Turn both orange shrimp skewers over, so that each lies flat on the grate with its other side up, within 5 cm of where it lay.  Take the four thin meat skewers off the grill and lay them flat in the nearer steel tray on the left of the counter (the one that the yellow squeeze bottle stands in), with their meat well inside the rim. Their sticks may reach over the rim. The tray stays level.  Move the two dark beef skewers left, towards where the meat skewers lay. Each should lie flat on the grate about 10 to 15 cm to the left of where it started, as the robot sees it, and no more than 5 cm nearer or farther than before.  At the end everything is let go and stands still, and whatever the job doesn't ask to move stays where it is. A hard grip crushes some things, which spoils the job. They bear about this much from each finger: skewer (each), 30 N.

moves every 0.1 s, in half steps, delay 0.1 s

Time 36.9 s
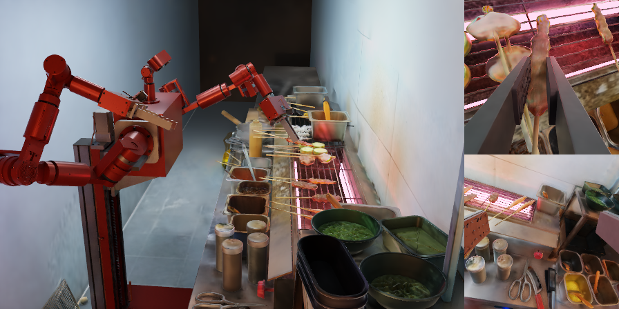C520 R462591567592538488499473404094e374609532 L558642696551578464461483409012e512599788

L467486622505492508500
L469488622503492510500
L471492622503492510500
L475494623501494508500
L477496625501496508500e476534595
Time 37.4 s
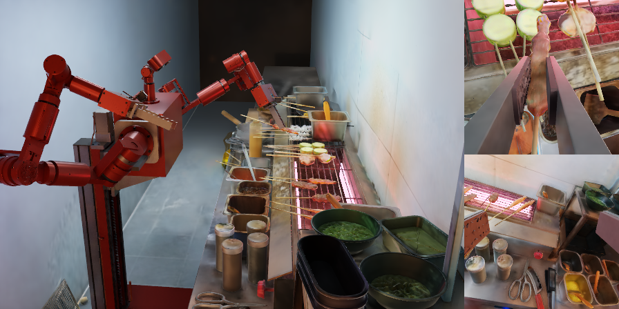C520 R462591567592538488499473404094e374609532 L549640729546583470469483406012e507600814

L479500627501496508500e472540592
L481504627501498510500
L483506626501500510500
L485506624499500508500
L487506628499498508500
